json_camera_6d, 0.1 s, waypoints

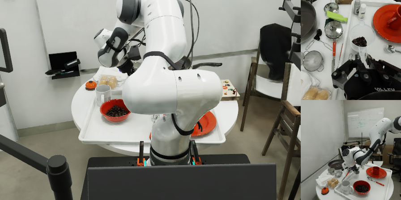R -49 -83 1473, 56 65 52, 13 55 -83, 23. Camera 833, 0 -85 -53
{"arm": {"position": [-0.049, -0.083, 1.473], "rotation": [0.819, -0.528, -0.225, 0.126, 0.549, -0.826], "gripper": 0.023}}

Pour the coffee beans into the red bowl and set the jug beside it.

{"arm": {"position": [-0.047, -0.082, 1.455], "rotation": [0.827, -0.517, -0.221, 0.108, 0.532, -0.840], "gripper": 0.000}}
